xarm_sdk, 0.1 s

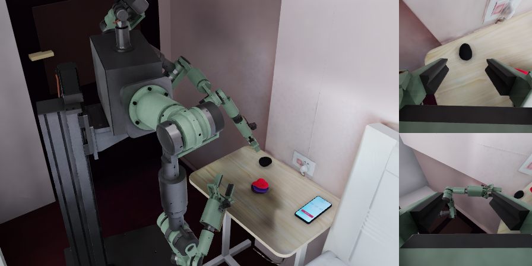R 371 -85 184, 59 64 49, 61 3 -79, 74. L 615 150 126, 50 -4 -87, -7 -100 1, 62. Base. Camera -181 -1264 1290, 29 77 -56, 94 -35 0
right.set_servo_cartesian([371.0, -85.1, 183.6, -58.1, -21.8, -55.9])
right.set_gripper_position(829)
left.set_servo_cartesian([615.1, 149.8, 125.7, 179.6, -29.9, -4.0])
left.set_gripper_position(700)
base.move(0.0, 0.0, 0.0)

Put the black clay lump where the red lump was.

finish()
